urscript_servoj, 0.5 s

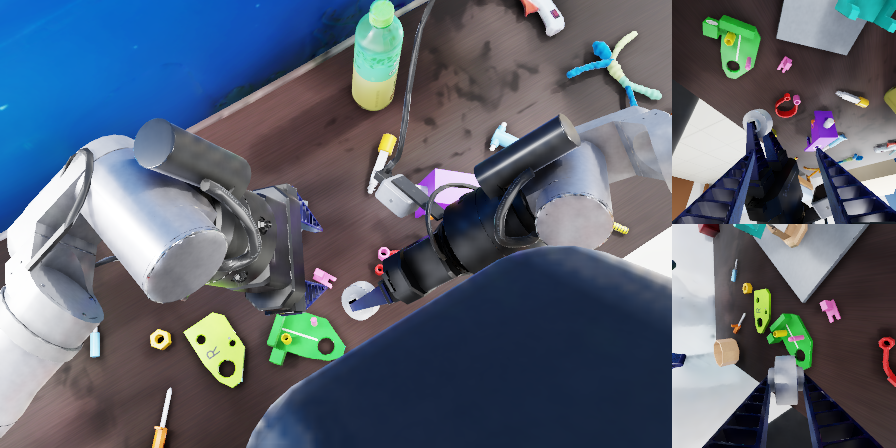R joints -43 -81 80 -125 -93 12 -63, 237 -95 106, 20 72 -67, 11 -69 -71, 32. L joints -66 34 -52 -103 80 81 -48, 293 -65 186, -11 -38 -92, 89 -45 8, 64. Camera 136 6 878, 25 -15 -96, -52 -85 0
servoj([-0.7568, -1.4105, 1.3878, -2.1840, -1.6314, 0.2116, -1.0924]) # right
rq_move(176) # right
servoj([-1.1527, 0.5873, -0.8994, -1.8050, 1.3915, 1.4207, -0.8449]) # left
rq_move(98) # left

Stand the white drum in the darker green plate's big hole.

servoj([-0.1994, -1.2527, 0.8256, -2.0241, -2.3107, 0.3819, -1.8784]) # right
rq_move(255) # right
servoj([-1.1517, 0.5873, -0.8994, -1.8046, 1.3900, 1.4188, -0.8450]) # left
rq_move(99) # left
